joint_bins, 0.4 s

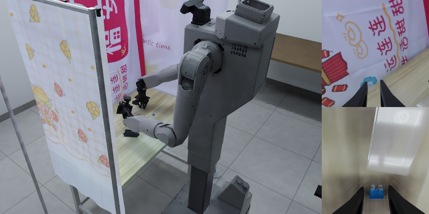R joints -42 -22 63 44 27 -16 60, 643 -194 13, 1 1 -100, 100 4 1, 32. L joints 5 7 -18 -69 -7 -25 13, 650 31 174, 83 -56 4, -53 -80 -27, 16. Torso joints -135. Base. Camera -555 1282 1311, 47 -68 -56, -82 -57 0

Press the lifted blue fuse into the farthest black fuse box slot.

128 128 128 128 128 128 130 27 128 128 128 128 128 128 128 48 128 128 128 128
